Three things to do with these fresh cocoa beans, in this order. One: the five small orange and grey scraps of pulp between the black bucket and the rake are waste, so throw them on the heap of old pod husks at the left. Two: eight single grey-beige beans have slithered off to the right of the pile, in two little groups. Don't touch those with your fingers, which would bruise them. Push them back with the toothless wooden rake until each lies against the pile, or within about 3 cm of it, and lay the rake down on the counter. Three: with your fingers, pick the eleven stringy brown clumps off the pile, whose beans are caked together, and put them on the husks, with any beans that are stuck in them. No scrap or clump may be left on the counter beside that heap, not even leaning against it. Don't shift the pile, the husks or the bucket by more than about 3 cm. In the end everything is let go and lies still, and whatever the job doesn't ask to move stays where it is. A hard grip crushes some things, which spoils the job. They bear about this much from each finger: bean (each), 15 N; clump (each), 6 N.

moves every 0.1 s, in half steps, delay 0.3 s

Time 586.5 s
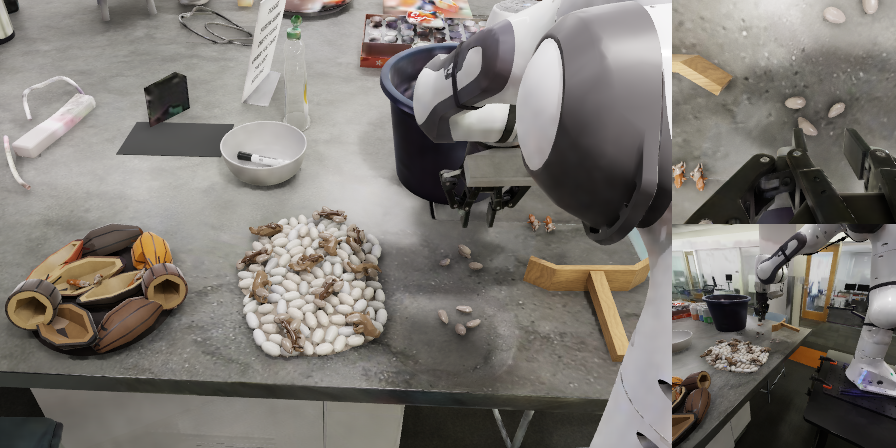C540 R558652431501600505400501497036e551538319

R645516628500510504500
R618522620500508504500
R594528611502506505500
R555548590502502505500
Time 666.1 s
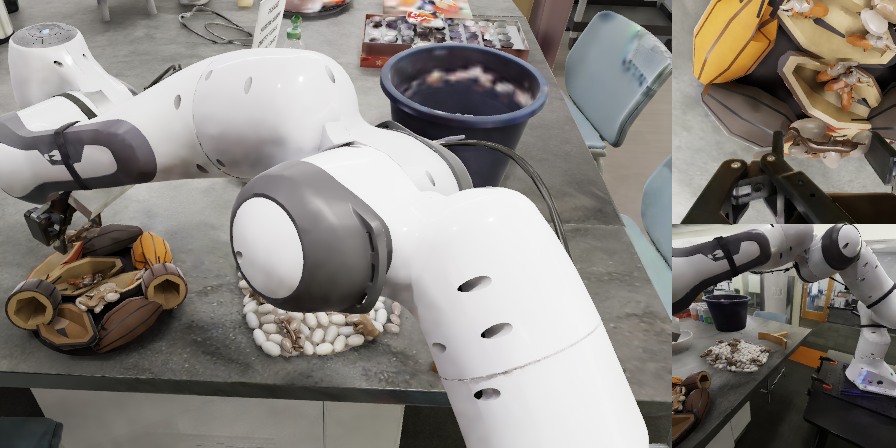C540 R400656419483598509454500411065e504573338

R488520507511504496500
R488510506511504496500
R490506506511504496500
R491506505511504496512
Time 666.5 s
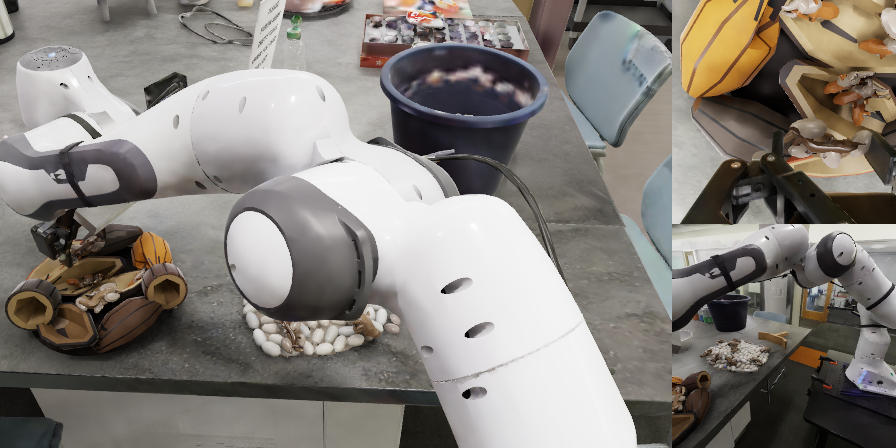C540 R400663420483598509453500411065e502577339

R493508506509504495512
R493508501508504497510
R495506502505502498500
R499504502
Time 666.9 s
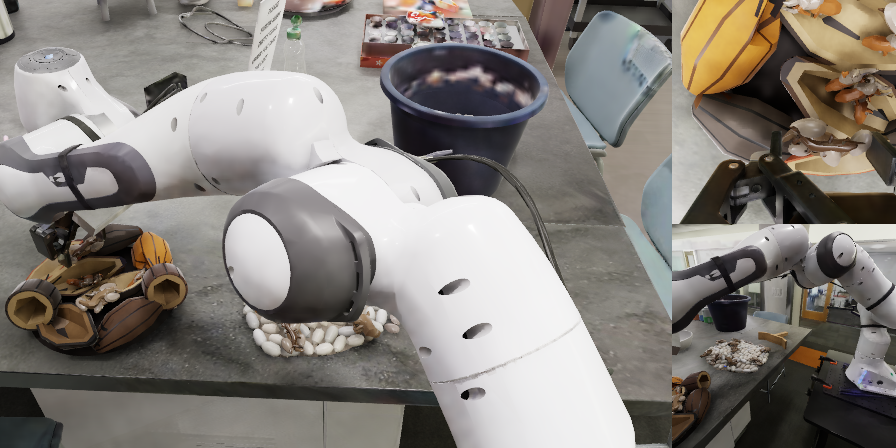C540 R399663421484598510453502412072e502578339

R504502502
R504502502
hold
hold
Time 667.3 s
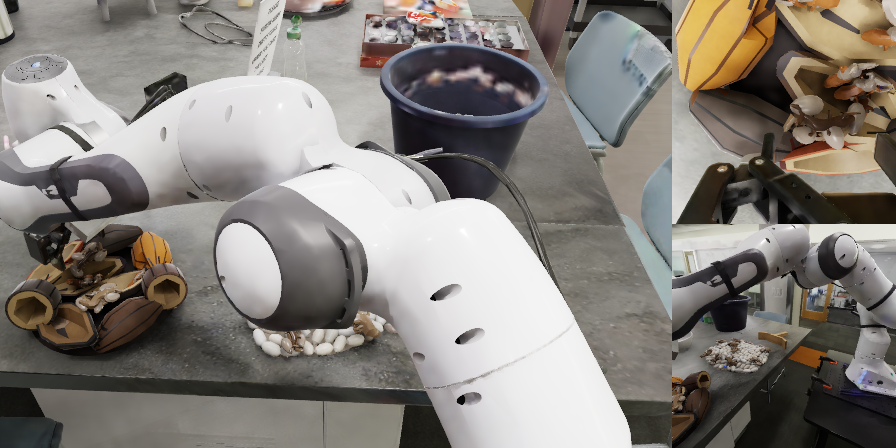C540 R398664421485598514452505412078e501578338

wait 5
R502482496
R504464495
R516430494
R530398492
R575402491494518490500
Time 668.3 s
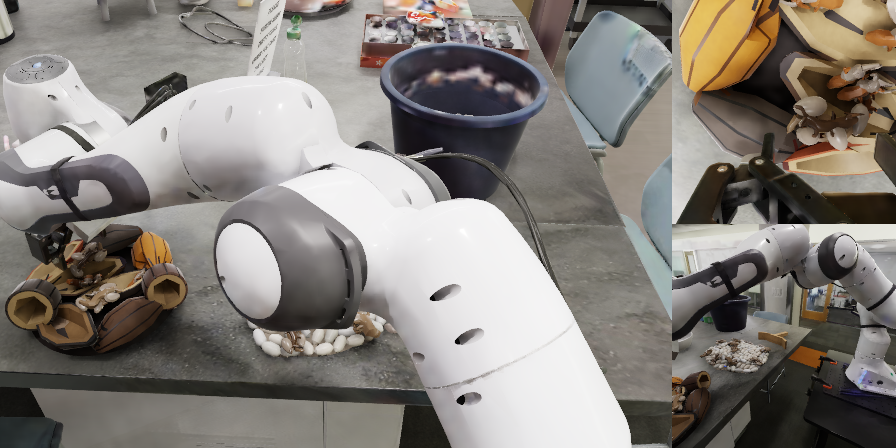C540 R398664421485598514452505412078e501578338

R614422488489536481500
R662456486485554475505
R690480486487564472505
R710494487488568470500
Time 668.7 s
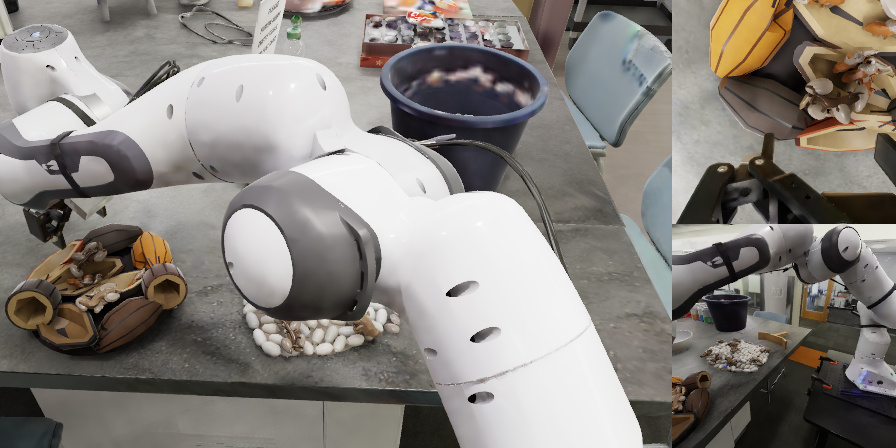C540 R402653423486598516448506415078e503573337

R718496484490572469500
R713494481494570471500
R701490478498568472500
R665494474500556476500
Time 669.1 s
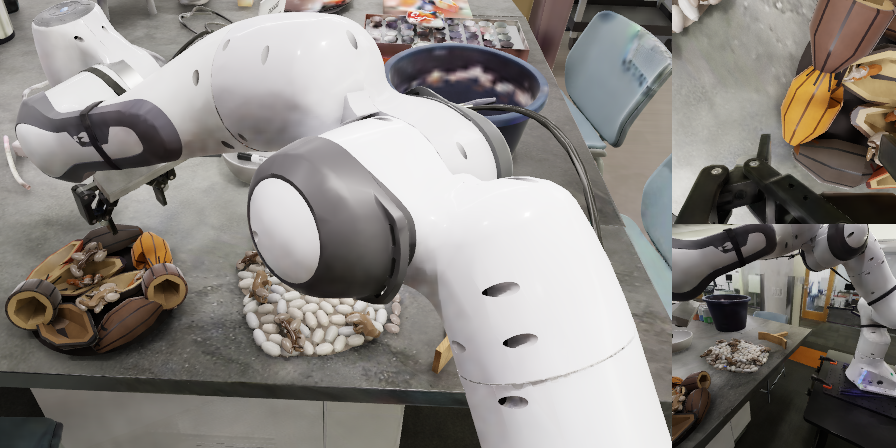C540 R426651427503599513426512434083e509564335

R635498473501548479500
R598522476502530486500
R574542480501516489500
R551546482501508494500
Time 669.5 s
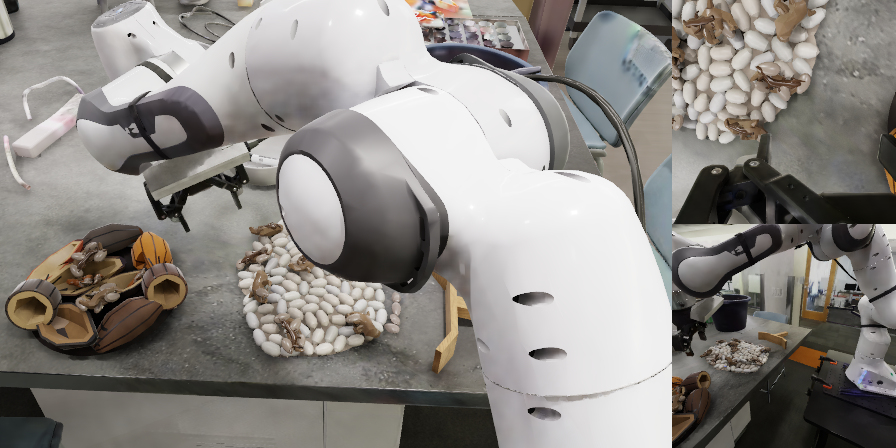C540 R454652428520598509410522462083e515557332

R535542488
R520522492
R510506494
R504496495
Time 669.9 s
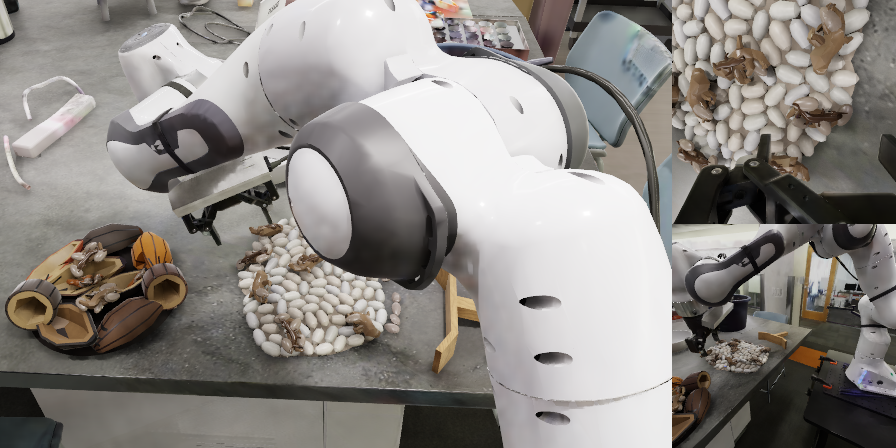C540 R464659427526596507408527470083e517555332

R504494495
R504492495
R504492495
R504492495
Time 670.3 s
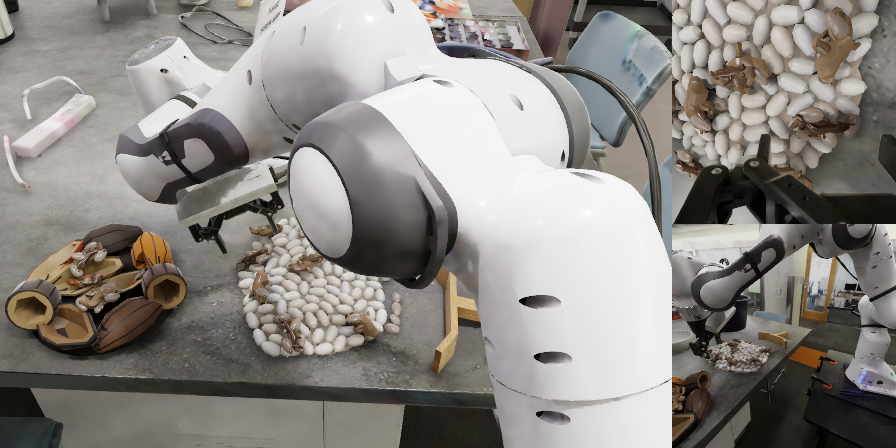C540 R466662426526596507408527471083e517555332

R503492495
R502494496
R502498496
hold
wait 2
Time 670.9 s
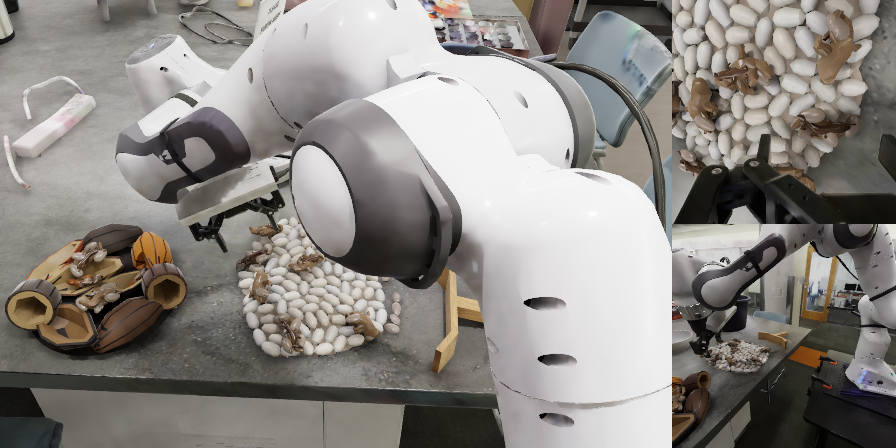C540 R466661426526596508408527471083e517555331

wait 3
R495486502
R491472500
R481448498500498500500
R474426494498496499500
R472446493497486496500
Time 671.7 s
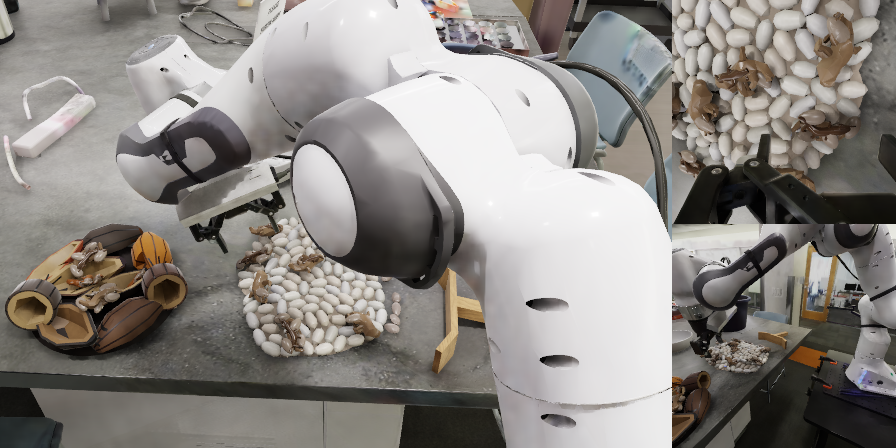C540 R466661426526596508408527471083e518554331

R471476495498474495500
R487524498496476494500
R503560504495482496500
R507568508495488497500
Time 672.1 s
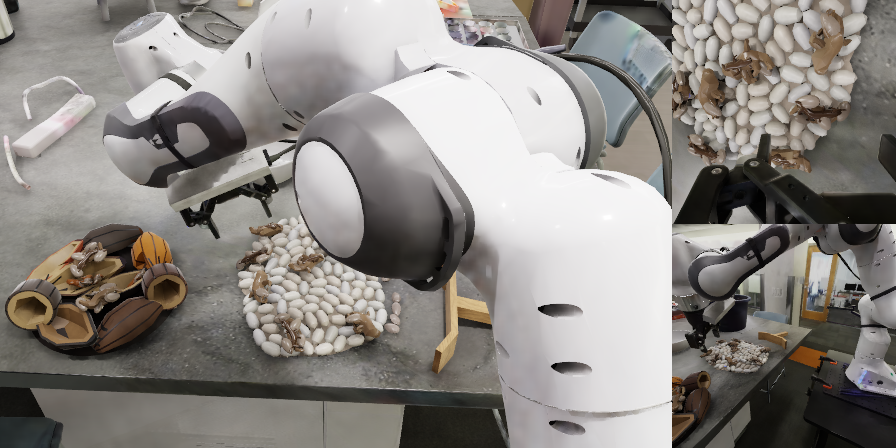C540 R463653426525596510409527470083e518552329

R510566511496492498500
R505544513496494498500
R501524512497494501500
R498512510497494501500
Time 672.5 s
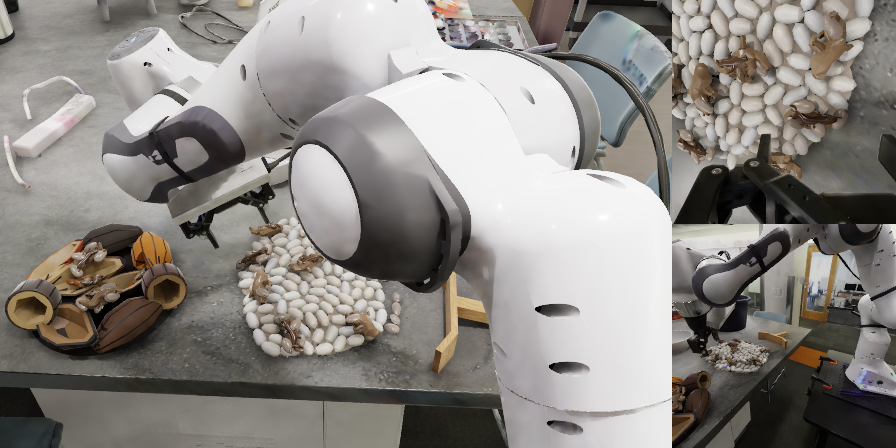C540 R463658425527596512411529464083e517553329

R496506509497494501500
R498506508497494501500
R498506508497494501500
R498506508
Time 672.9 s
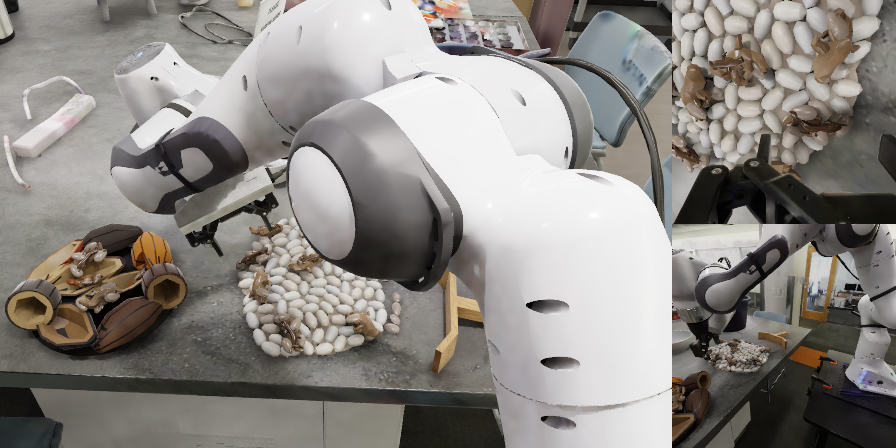C540 R464661425527596512412529464083e517554330

R497506507
R496506505
R494504504
R494502504
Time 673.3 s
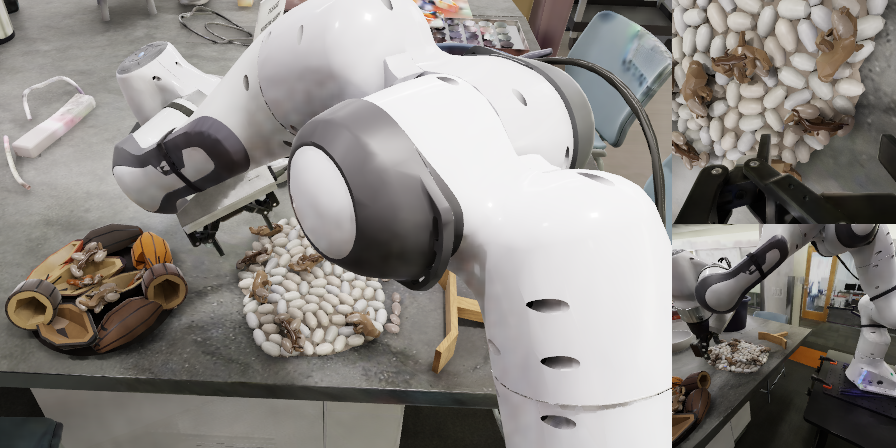C540 R464662426527596512412529461083e517554331

R495500502
R496500500
R496500498
R497500496
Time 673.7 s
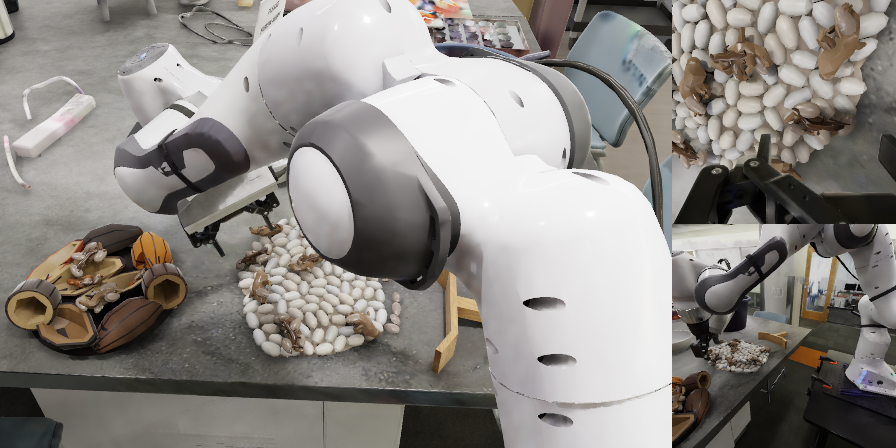C540 R464662427526596512413529461083e517555331

R498500495
R498500495
R500498496
R500498496
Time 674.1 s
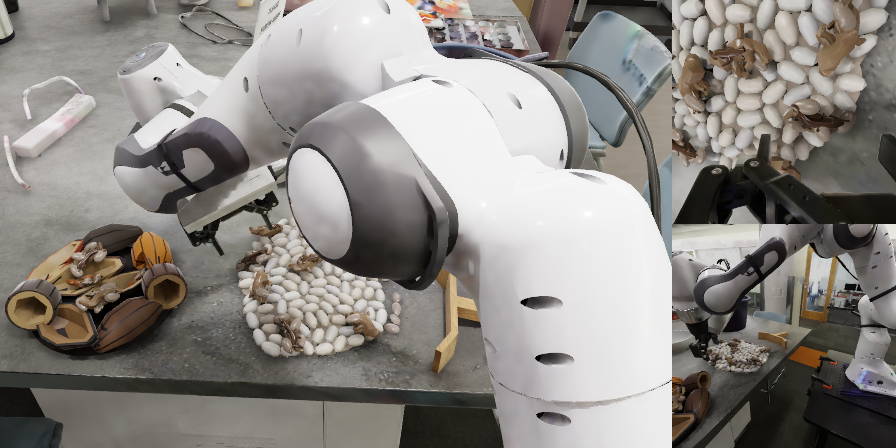C540 R463662427526596512413529461083e517555331

R502498496
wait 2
R505512498499500497494
R509524500499500497494
R514542504
R517556506
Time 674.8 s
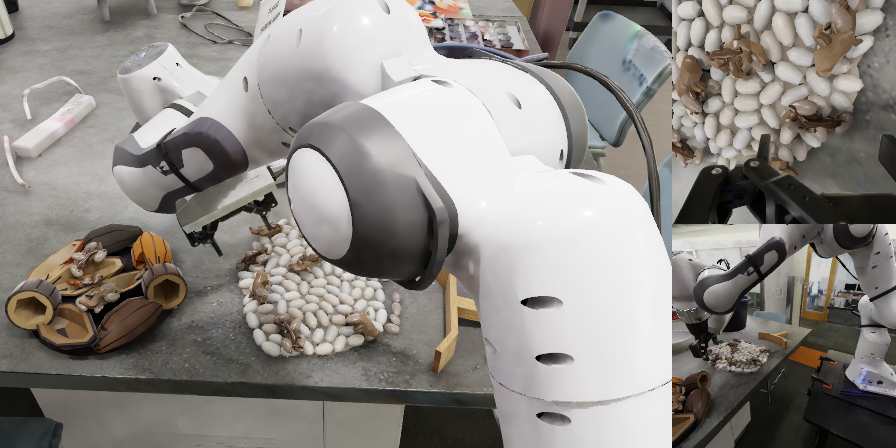C540 R463662427526596511412528461082e517555332

R519558511
R517554515
R514536513
R510518511506498501500
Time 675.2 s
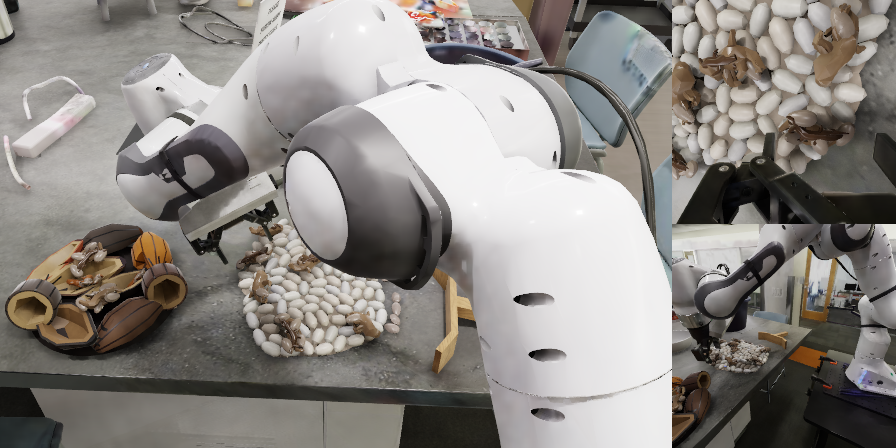C540 R464667426527596509413528461076e516557333

R506506510507498499500
R506500507507498499500
R506500505507498499500
R506500505507498499500
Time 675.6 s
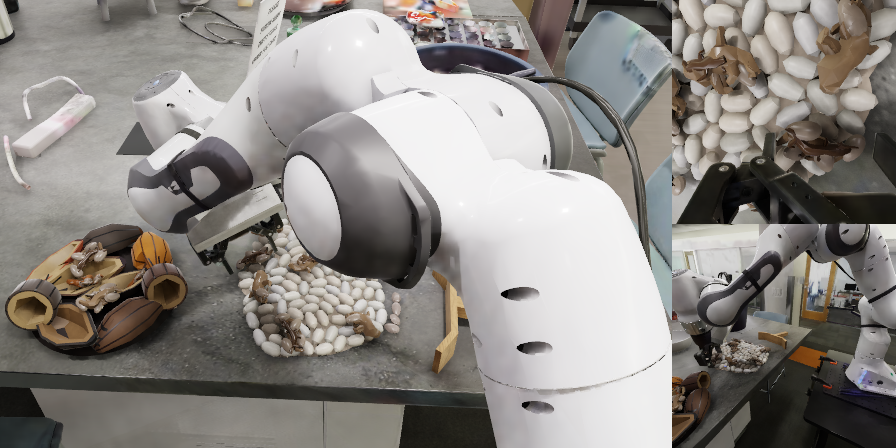C540 R465673427526596508412528461076e516559335

R509500504
R508500502
R507496499
R504494497
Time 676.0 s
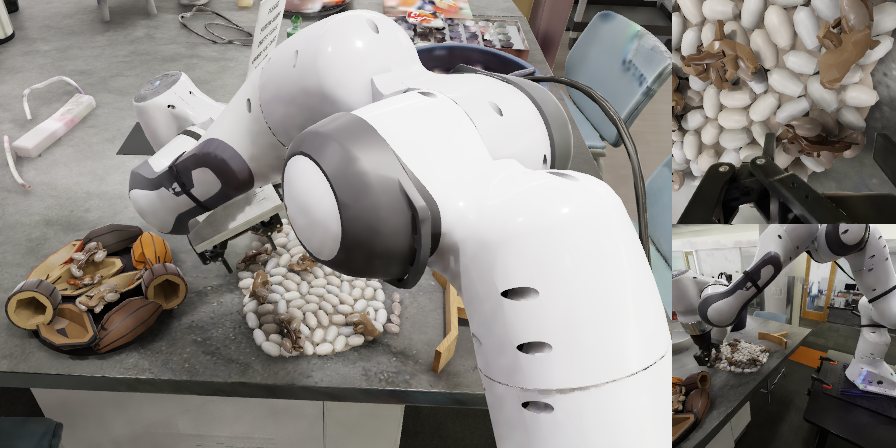C540 R465673428526596510413528460076e516559335

R502492496
R500494496
R500496496
hold
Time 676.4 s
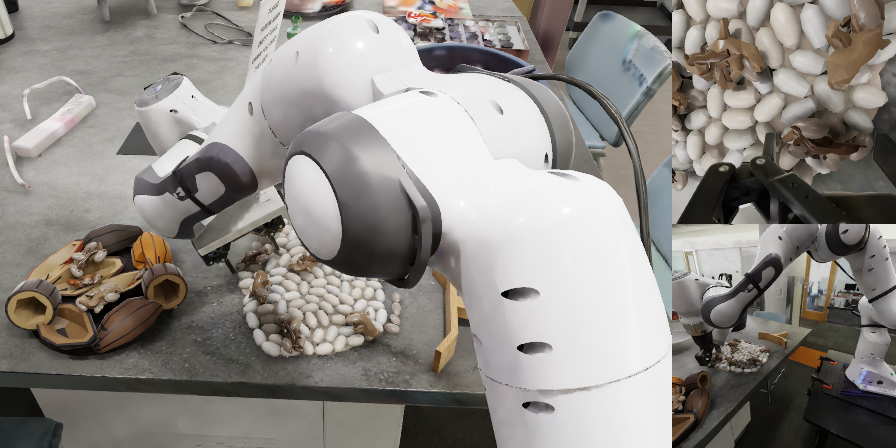C540 R466674428526596511413529460076e516559335

hold
hold
hold
hold
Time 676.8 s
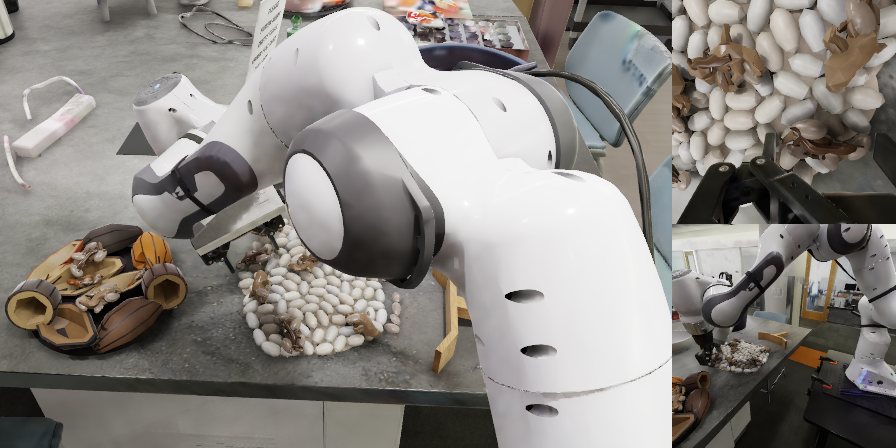C540 R466673427527596512413529461076e516558334

hold
hold
R499502502498500499489
R499502502498500499489
R499502502498500499491
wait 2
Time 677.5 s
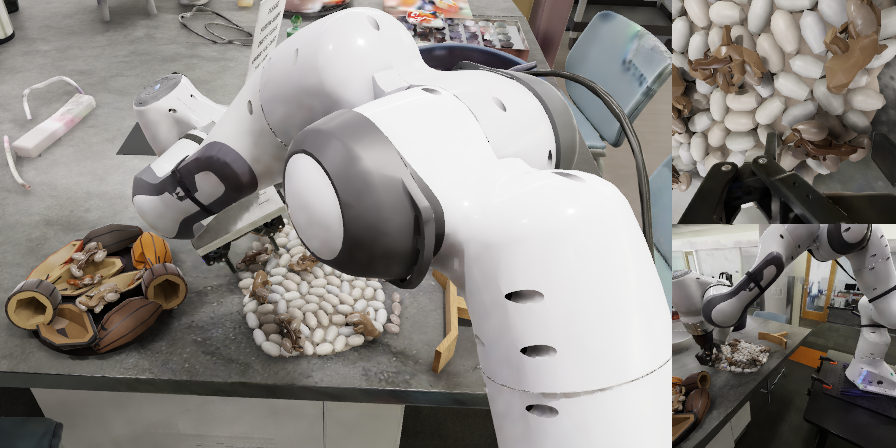C540 R466673427527596512413529461070e516558334

hold
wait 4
R497494501
R496484500
R492460498
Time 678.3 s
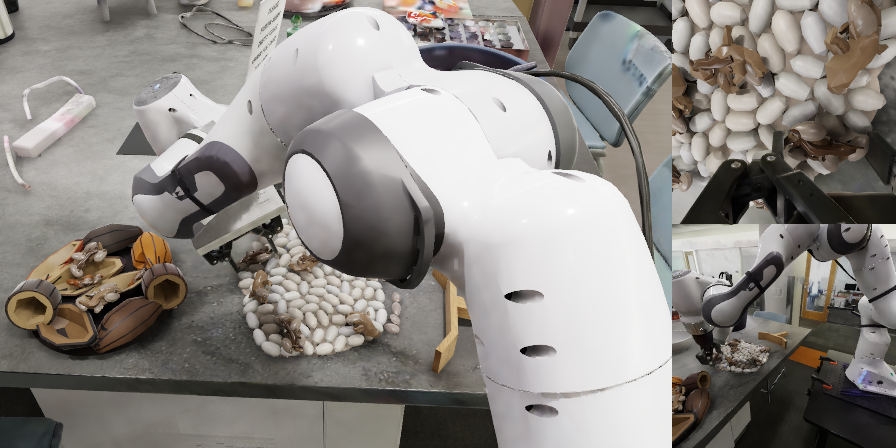C540 R467673427527596511413529461066e516558334

R488440497
R486426493
R486420487
R490432484
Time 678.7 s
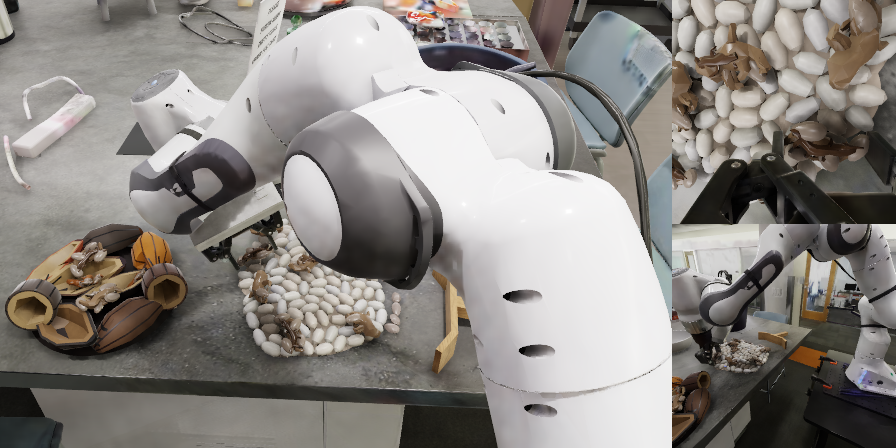C540 R466671428528595511413530462066e516558334

R492448483
R495468482
R497482483
R498488486496498505500
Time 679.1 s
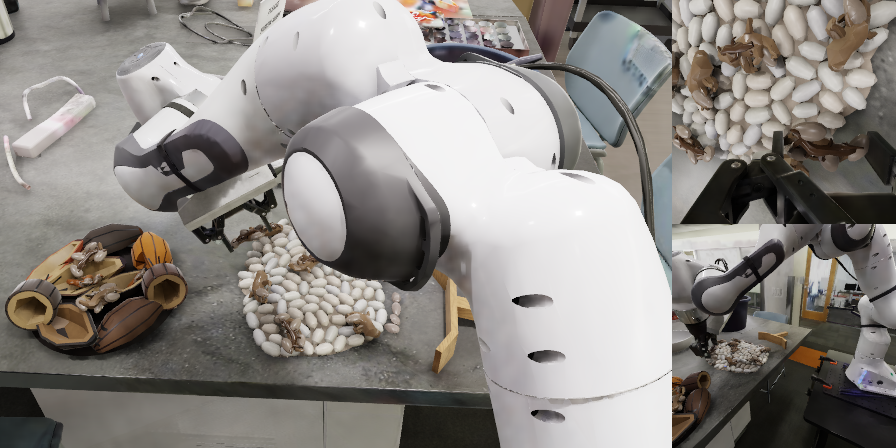C540 R465661429529595512413531462066e516556332

R498490486496498505500
R498490486496498505500
R500490487
R501492489
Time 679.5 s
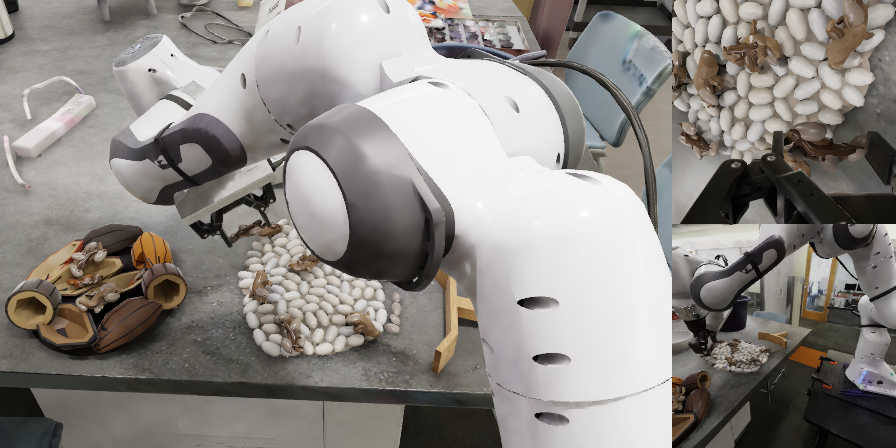C540 R464660429529595512413531462066e516555331

R504496491
R505500494
R504502495
R503502499
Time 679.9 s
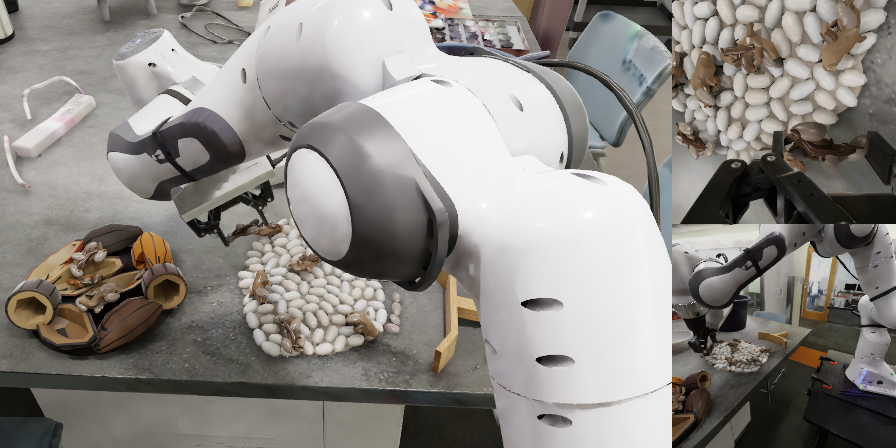C540 R464658428527596511413529461066e517555331

hold
hold
hold
hold
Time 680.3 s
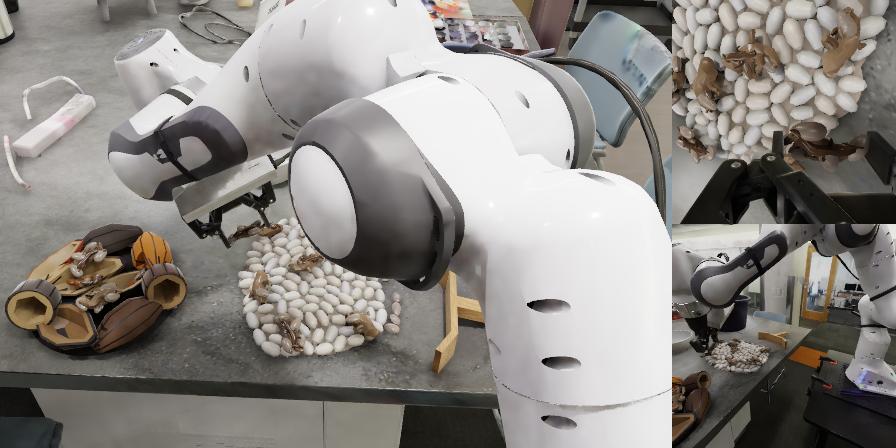C540 R464658426527596510413529461066e517554330

hold
hold
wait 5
R490494498500498500500
R479486492499494502500
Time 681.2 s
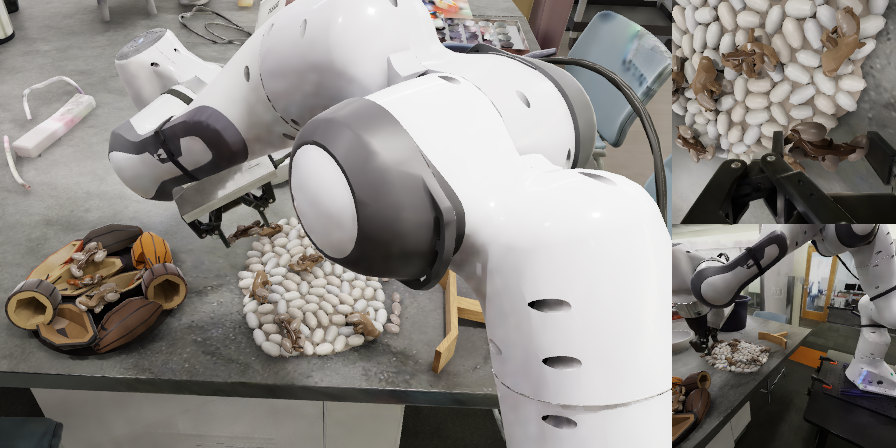C540 R464658427527596511413529461066e517554330

R444470478496484503500
R414456466491476505500
R374456449485454508500
R347464436477434511500
R328478429476420513500
R320494430475414515500
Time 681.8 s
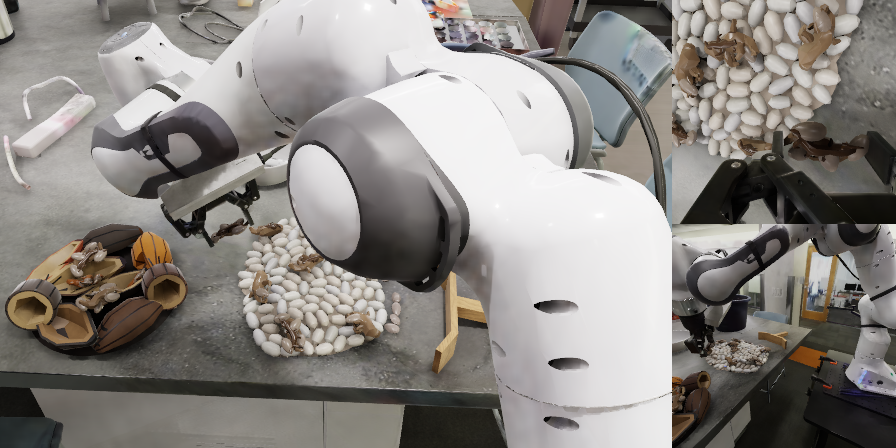C540 R456655424523597511416525452066e516554329

R326508438480416515500
R332518445482420516500
R356524458485432513500
R376526468488440512500
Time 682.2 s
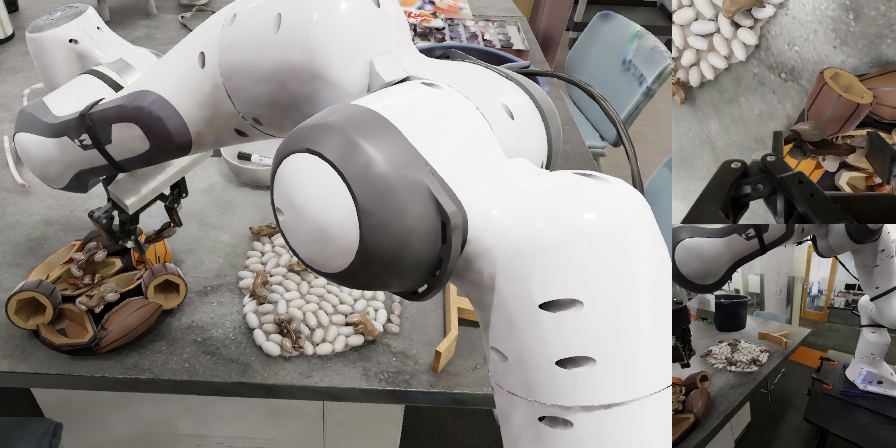C540 R431649411510599509441513420066e513555328

R407536482491458509500
R432546490493470506500
R456560499494484504500
R469570505496492503500
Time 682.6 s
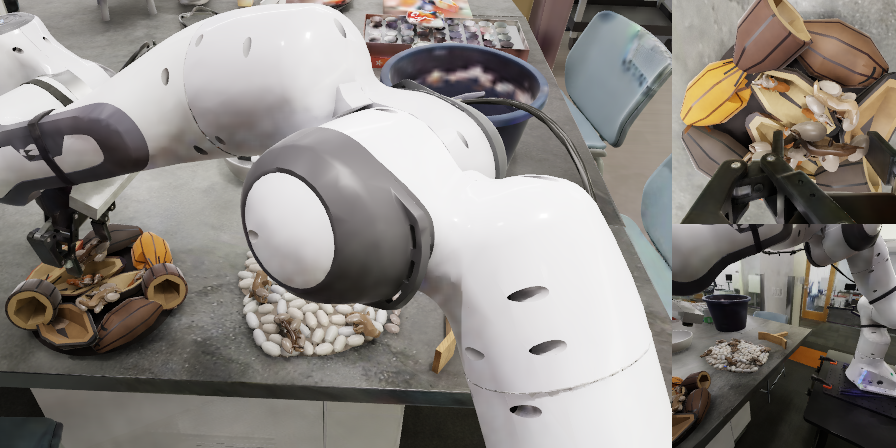C540 R410650402500600504472504404066e507561331

R478568509
R482560509
R487542509
R490526511
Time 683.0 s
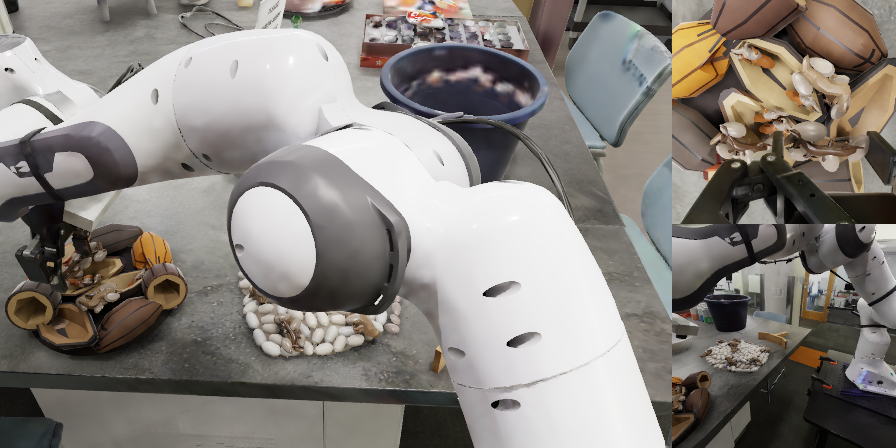C540 R404656400497600502482501402066e504566333

R492516512
R492512512
R493514510502500496510
R494514508502500496510
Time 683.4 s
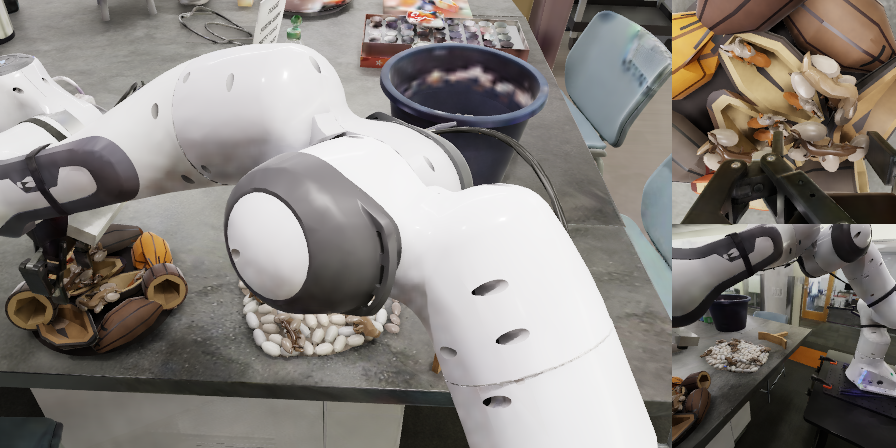C540 R403661400497600501482500402066e503568334

R497512507502500496508
R500508504
R505502504
R505498503
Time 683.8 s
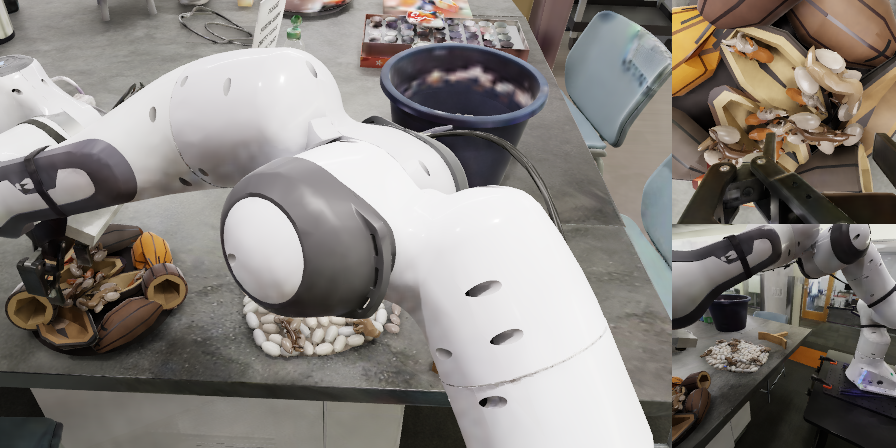C540 R402662401496600501482500402076e503570334

R506496501
R504496500
R504498497
hold
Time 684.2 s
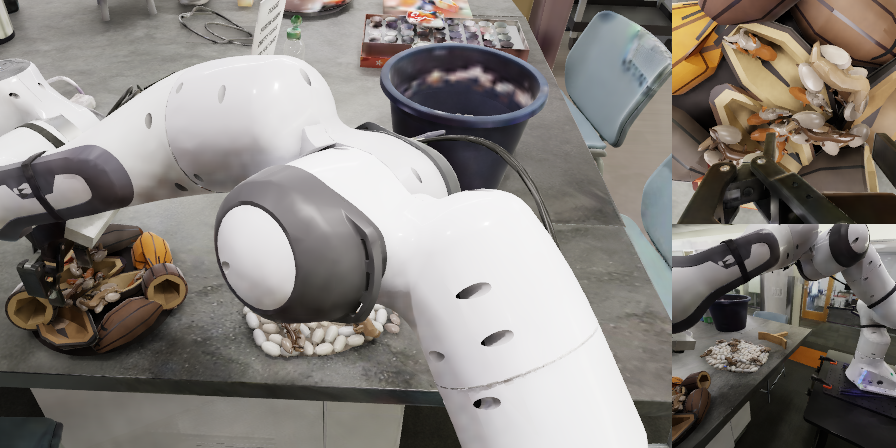C540 R402663402497600502482501402076e502571334

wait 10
R503482499
R503462499
R519432498
R533408496
R578418490498504504500
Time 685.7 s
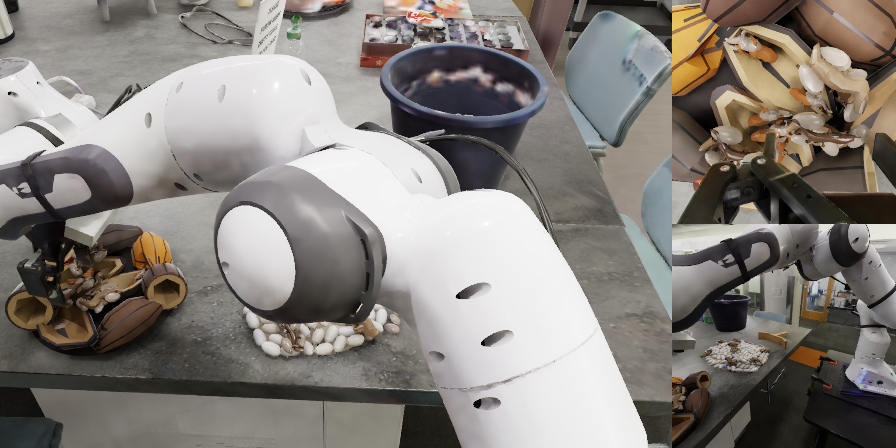C540 R402662402498600502482501402076e502570334

R618440485496508505500
R666470477493512506500
R693488472494512508500
R709498466496512509488
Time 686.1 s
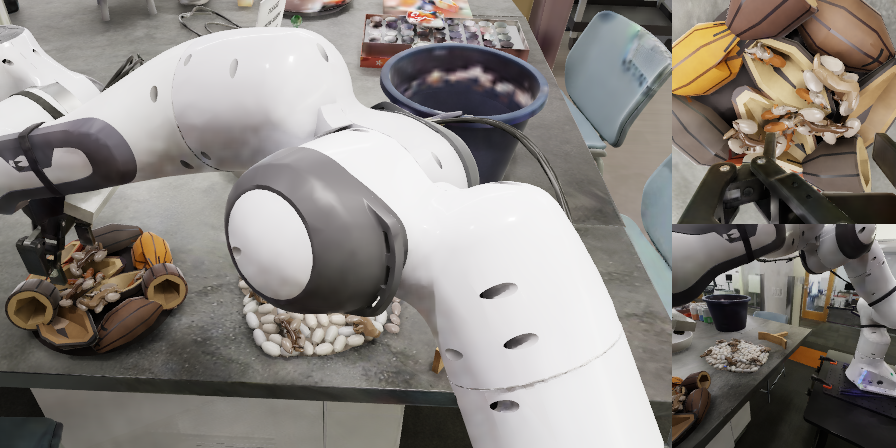C540 R407652403499600503481503402076e506564332

R714498460498512510488
R711496456498512510490
R707492454499512511500
R701488458499512511500
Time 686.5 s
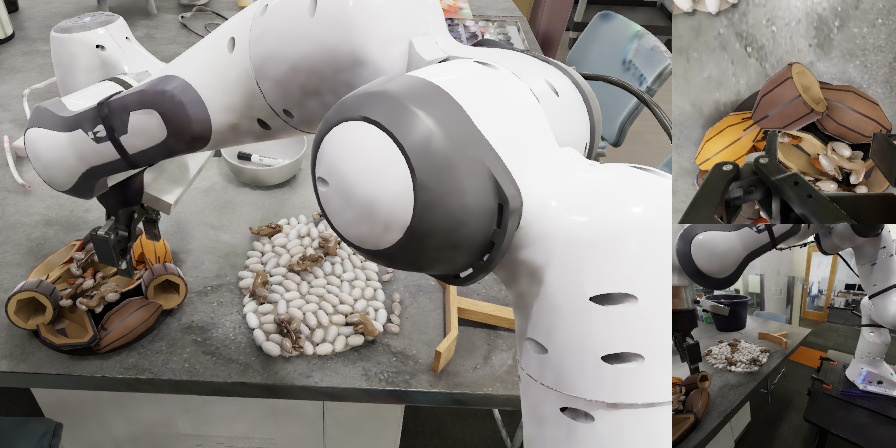C540 R433650403497600500474500403068e521549326

R699488464502514510500
R695486471504514511500
R694486474504514511500
R681486477506512512500
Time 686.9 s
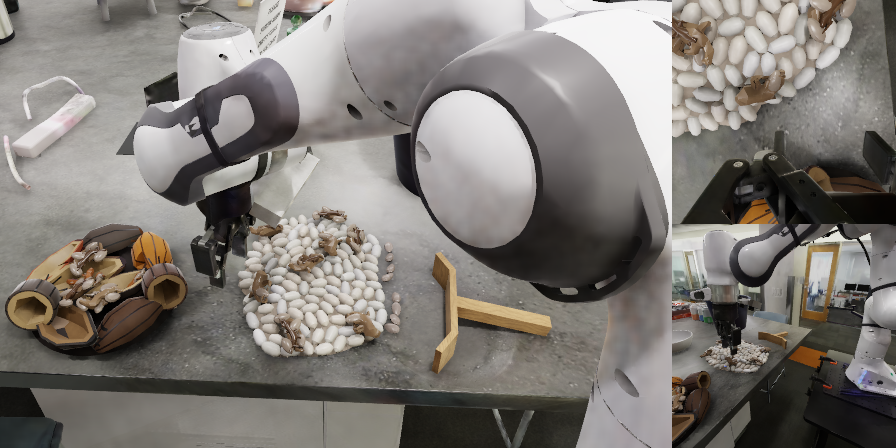C540 R465651399495600497467496406063e534537313

R670486483506510512500
R629492488506508510500
R596498493506506510500
R549522499507504508500
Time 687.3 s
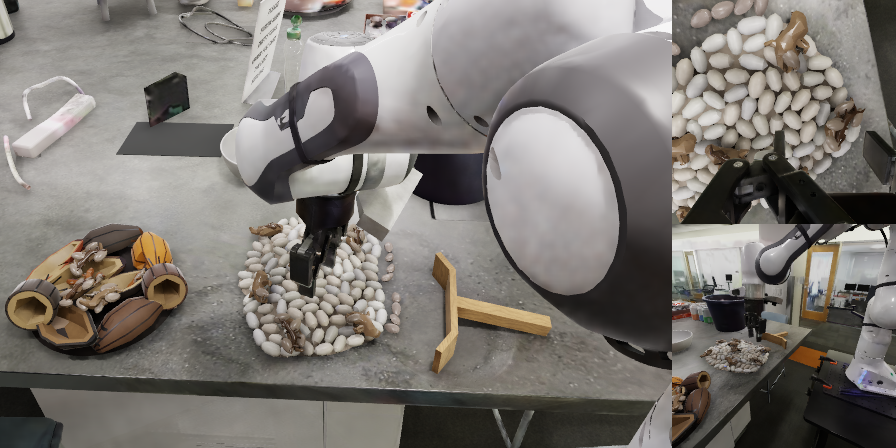C540 R496651395493600496460493409063e540531299

R520544505507500508500
R498550510506500507500
R487550514506498507500
R483534521506498507500
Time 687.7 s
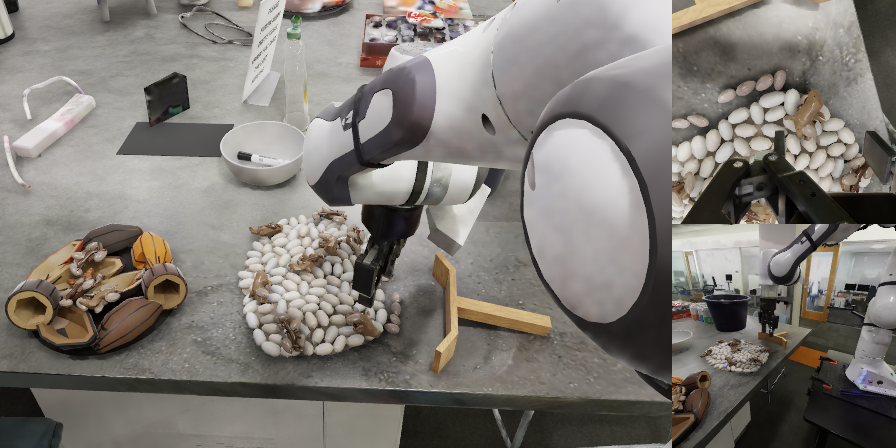C540 R514654392491600496456493410063e543530293

R480518524506498507500
R479504525506498507500
R479498525506498507500
R480496524504498506500
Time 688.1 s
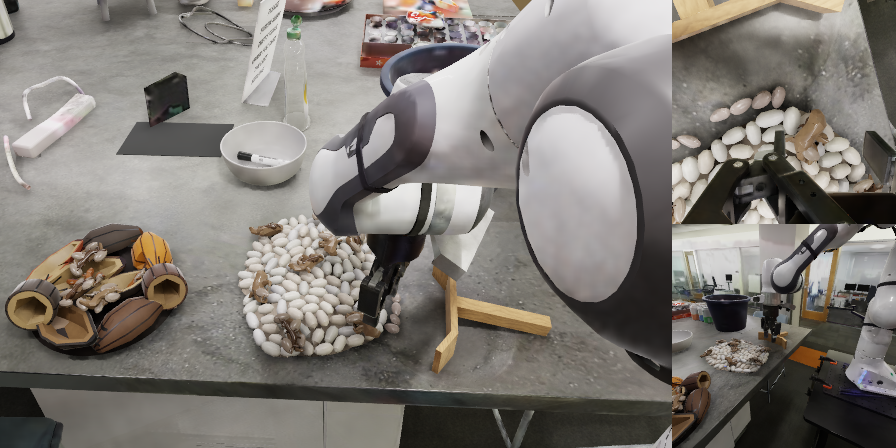C540 R515661390491600497456493410063e543530295

R480496524504498506500
R483496523504498506500
R487498518
R494500513
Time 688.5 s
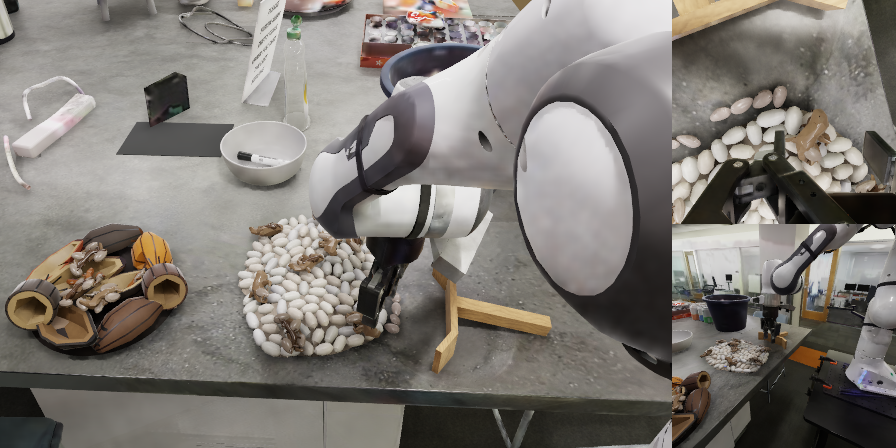C540 R514661391490600498457494410063e543530296

R498502508
hold
hold
hold
